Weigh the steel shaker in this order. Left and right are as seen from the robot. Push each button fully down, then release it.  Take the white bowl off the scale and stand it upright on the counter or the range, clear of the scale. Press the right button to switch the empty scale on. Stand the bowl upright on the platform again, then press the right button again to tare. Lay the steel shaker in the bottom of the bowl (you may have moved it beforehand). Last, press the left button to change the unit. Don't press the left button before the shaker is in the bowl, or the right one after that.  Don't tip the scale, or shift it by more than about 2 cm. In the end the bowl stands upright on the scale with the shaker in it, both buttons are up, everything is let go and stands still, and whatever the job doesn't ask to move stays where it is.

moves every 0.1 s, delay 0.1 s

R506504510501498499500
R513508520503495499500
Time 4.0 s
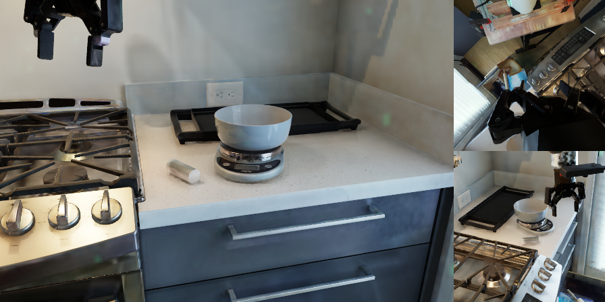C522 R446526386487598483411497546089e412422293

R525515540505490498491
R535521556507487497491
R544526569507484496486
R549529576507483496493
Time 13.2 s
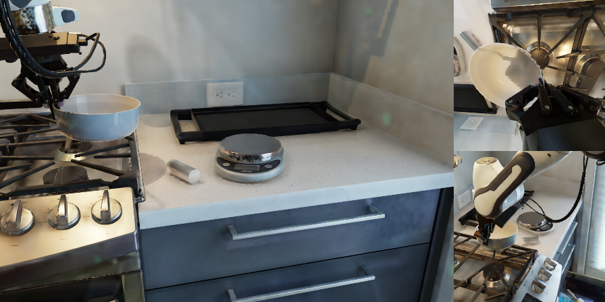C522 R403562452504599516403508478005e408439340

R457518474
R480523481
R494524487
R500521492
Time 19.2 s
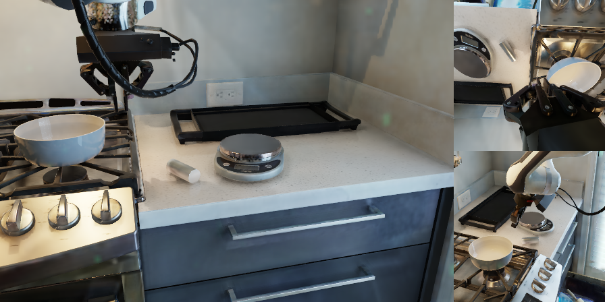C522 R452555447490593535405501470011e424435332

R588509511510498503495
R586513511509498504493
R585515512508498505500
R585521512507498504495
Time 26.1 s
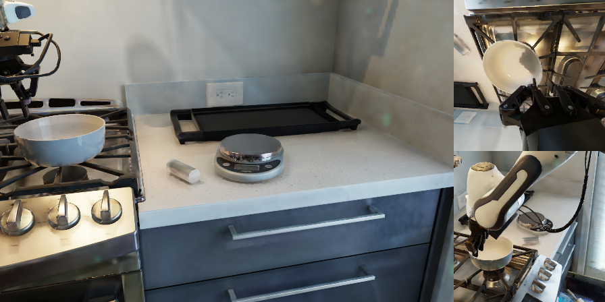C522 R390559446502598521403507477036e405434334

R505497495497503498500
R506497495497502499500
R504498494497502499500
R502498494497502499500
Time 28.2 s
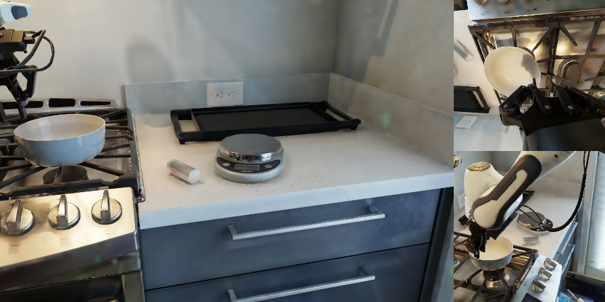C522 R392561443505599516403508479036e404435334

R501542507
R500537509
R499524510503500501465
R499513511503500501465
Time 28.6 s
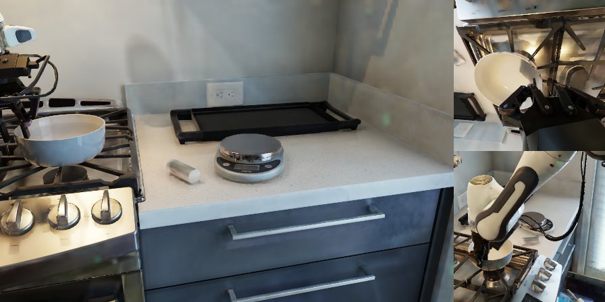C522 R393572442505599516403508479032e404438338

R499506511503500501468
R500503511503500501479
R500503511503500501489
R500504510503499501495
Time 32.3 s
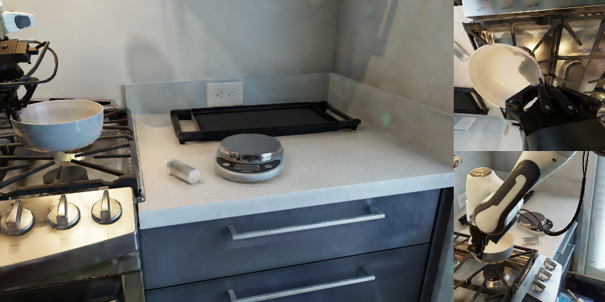C522 R392564445504598518403508479005e404436335

hold
hold
R512501504
R524500507
R547500513
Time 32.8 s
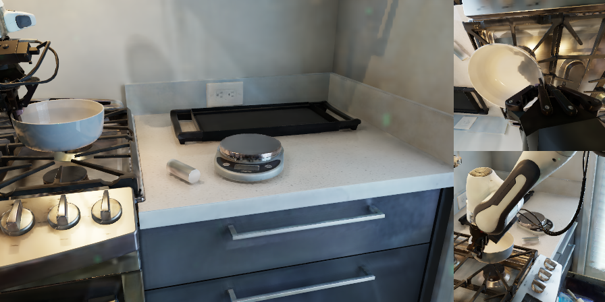C522 R394563445504598518403508479005e406436336

R564499518
R577499524
R583500528
R584502530
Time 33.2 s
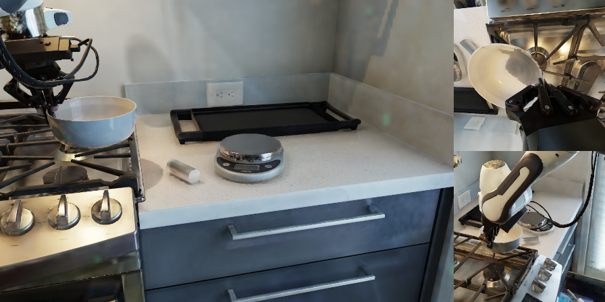C522 R416562449504598520402508480005e411437337

R583504531
R581504531
R581504531497499500495
R581504532497499500495
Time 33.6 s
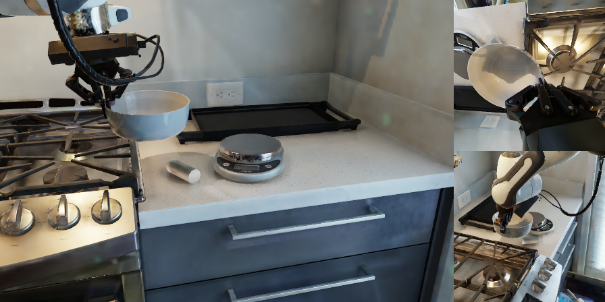C522 R443561456505598521402509480005e419441341

R581504532497499501495
R581505533497499501495
R582506533497499501495
R580508533497499501495
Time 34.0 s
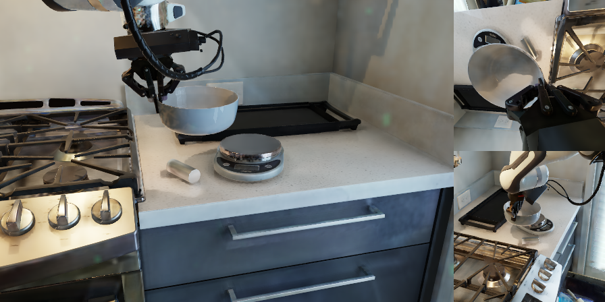C522 R468560463505598521402509480005e428448347

R578510533497499501495
R560522529
R543533526
R521537520
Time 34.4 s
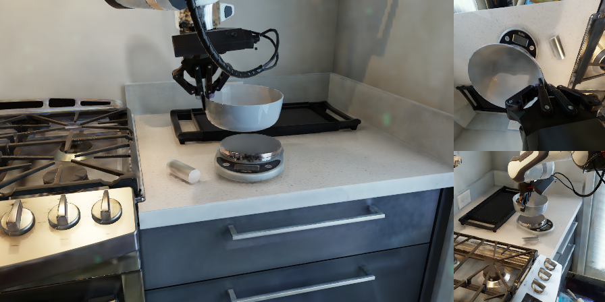C522 R490562469505598520402509480005e437459353

R506536516
R499528512
R498520510
R499511508
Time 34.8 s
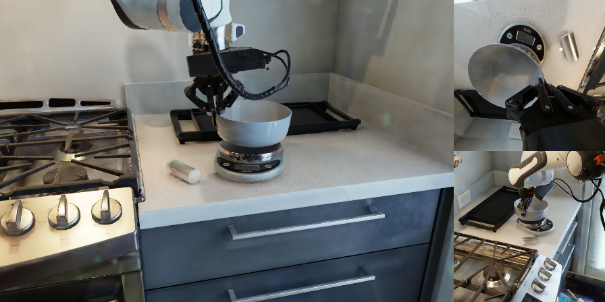C522 R492572471504598519402508480005e440466357

R499507507
R499505506499499500535
R499505505499499500535
R498505505499500501533
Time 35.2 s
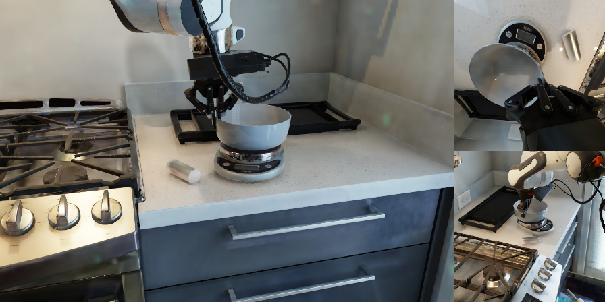C522 R492572472504598519403508479017e440467358

R498506504499500501523
R498507503499500501513
R498506501
R498504500
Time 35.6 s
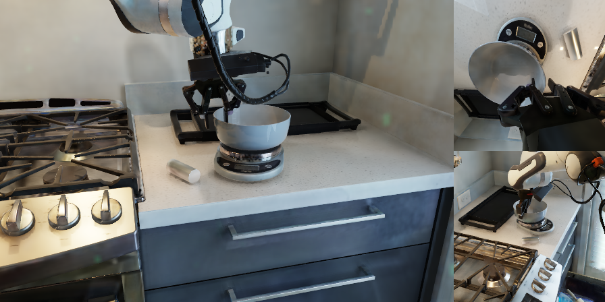C522 R492573473504598519403508479041e440468358

hold
hold
R500498499
hold
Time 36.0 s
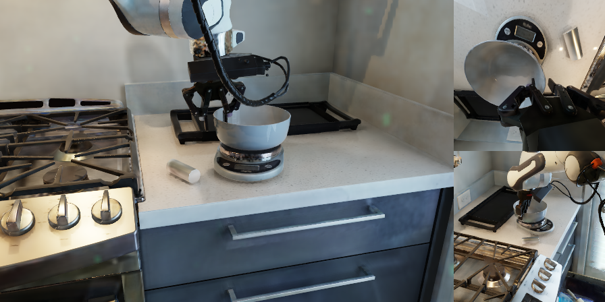C522 R492573473503598519402507479041e441469358

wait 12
R498488499
R498477499
R497458498
R496443498
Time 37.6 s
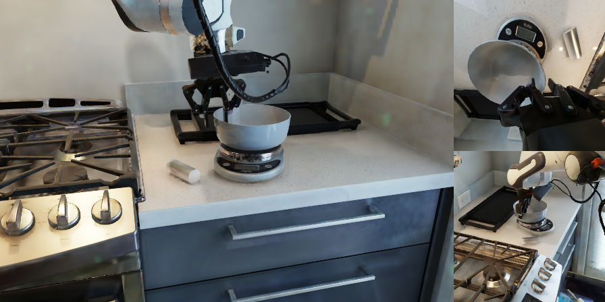C522 R492570473503598519403507479041e440467357

R508444484502499501493
R520450470505498503493
R535473451509496505486
R544491437511494507491
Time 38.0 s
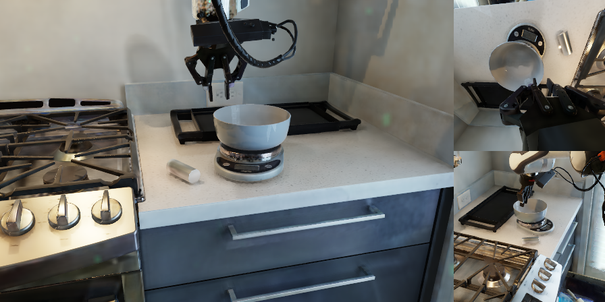C522 R497554468501597523402506479031e442459351

R549503431513493507485
R548507431515492506491
R545507435516492505484
R543506439516492504491
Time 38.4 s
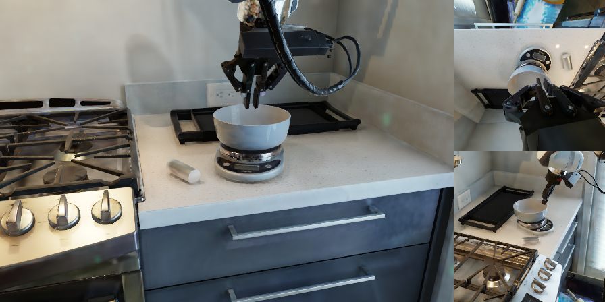C522 R514556448489593534404499473013e451452339

R533519460514493503488
R525533481513494502494
R508545511509496500495
R497553534506497498500
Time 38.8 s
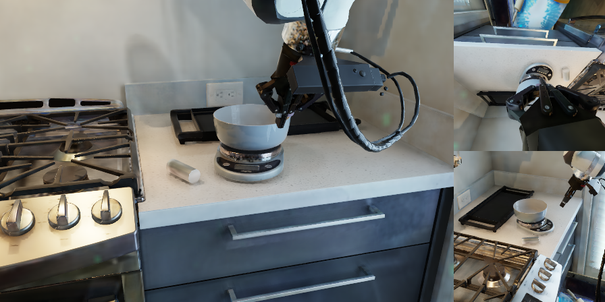C522 R524563435482588544405496468000e458453333

R492554547504499497500
R493551553504499497500
R499541546504500497500
R506531538503501497500
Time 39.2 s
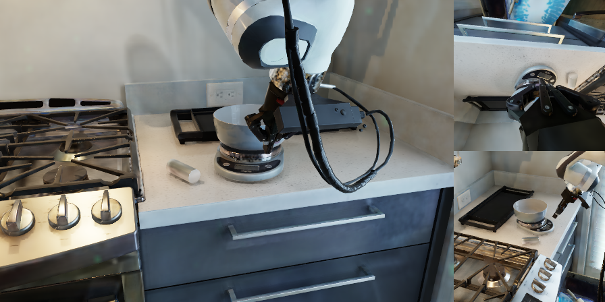C522 R517579445480588544406497465000e462462338

R512518526503502497500
R515508518503502497500
R515502512502502497500
R514500510502502498500
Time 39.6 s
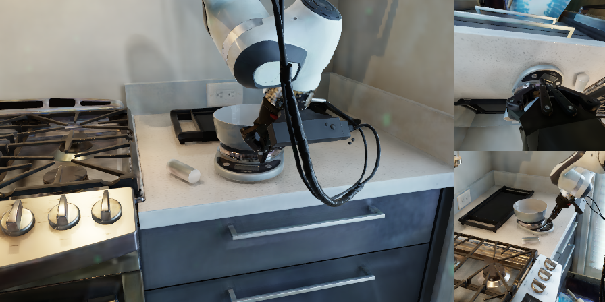C522 R516583449480587545406497465000e463467342

R512500509502502498500
R511501508501502498500
R509502506
R506503505
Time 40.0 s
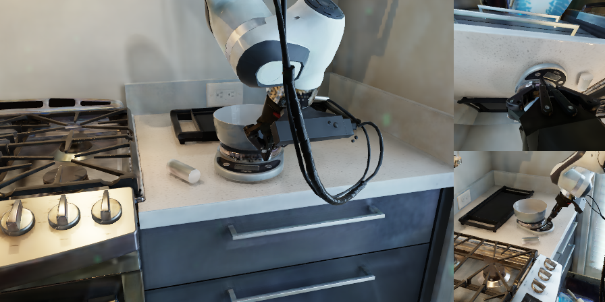C522 R519583451482587546406499466000e463469342

R503502503
R500501502
hold
hold
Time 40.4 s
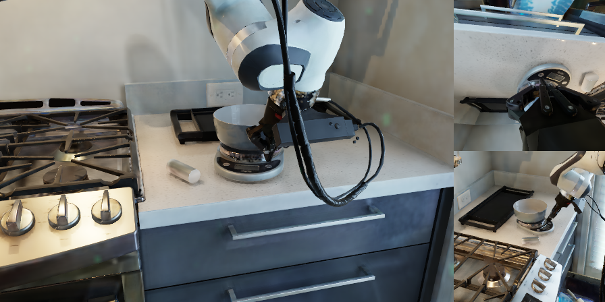C522 R520584452483587547406500467000e464470342

R500498499
R500499498
R500499498
R499499498
R499499498
R499499498
R499499498
R499499498
R498499499
R498499499
R498499499
R498499499
R499499498
R499502500
R499505501
R500507503
R500510503
R500513503
R500514503
R501515504
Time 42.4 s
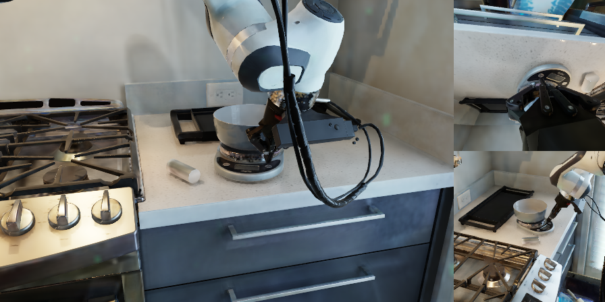C522 R519585452483587546406499466000e464471343

R502515504
R503514505
R504515506
R504517506
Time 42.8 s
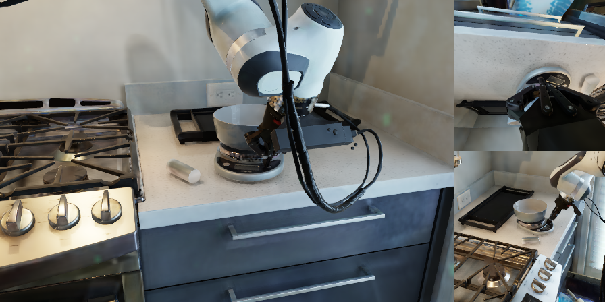C522 R519586452483587546406499467000e464470342

R504519506
R504522506
R504525506
R500500500500500500500
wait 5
R500491497
R501481495
R504463488
R504447481
R504434473
R503427467
